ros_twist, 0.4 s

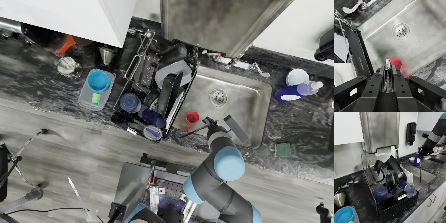R 531 -43 308, 41 2 -91, -52 -81 -25, 10. Camera 455 127 1048, 11 2 -99, 25 -97 0

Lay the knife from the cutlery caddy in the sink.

twist: {linear: {x: 0.135, y: -0.144, z: -0.216}, angular: {x: 0.46, y: 0.36, z: 0.09}}
gripper: {position: 0.000}
